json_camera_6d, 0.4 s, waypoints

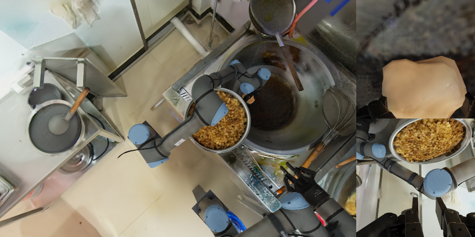R 438 198 869, -44 -61 66, -85 51 -10, 24. L 517 -141 1570, -3 42 91, 78 -56 28, 79. Camera 1380, 0 -19 -98
{"right": {"position": [0.438, 0.198, 0.869], "rotation": [0.278, 0.606, 0.745, -0.853, 0.512, -0.098], "gripper": 0.024}, "left": {"position": [0.517, -0.141, 1.570], "rotation": [-0.624, -0.714, 0.317, 0.781, -0.557, 0.283], "gripper": 0.079}}

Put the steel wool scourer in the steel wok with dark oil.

{"right": {"position": [0.439, 0.198, 0.868], "rotation": [0.288, 0.601, 0.746, -0.846, 0.524, -0.096], "gripper": 0.024}, "left": {"position": [0.517, -0.144, 1.558], "rotation": [-0.623, -0.715, 0.317, 0.782, -0.555, 0.284], "gripper": 0.088}}
